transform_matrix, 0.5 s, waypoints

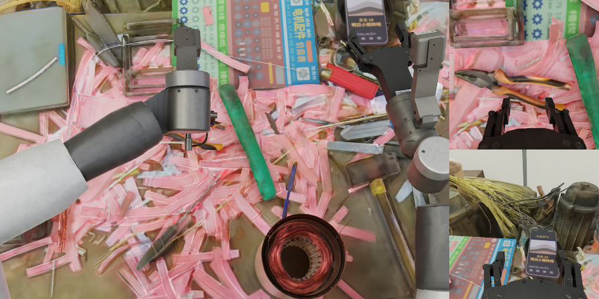R 574 -233 182, 96 13 -26, 13 -99 -2, 72. L 469 91 65, 21 6 -98, -2 -100 -7, 49. Camera 156 36 1020, 26 -1 -97, -4 -100 0
right matrix: 0.257 0.131 0.957 0.574 0.019 -0.991 0.130 -0.233 0.966 -0.015 -0.258 0.182; gripper: 0.072
left matrix: 0.977 -0.025 0.211 0.469 -0.039 -0.997 0.062 0.091 0.209 -0.069 -0.975 0.065; gripper: 0.049

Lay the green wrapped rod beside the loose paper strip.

left matrix: 0.918 0.313 0.243 0.428 0.301 -0.950 0.083 -0.026 0.257 -0.003 -0.967 0.053; gripper: 0.050
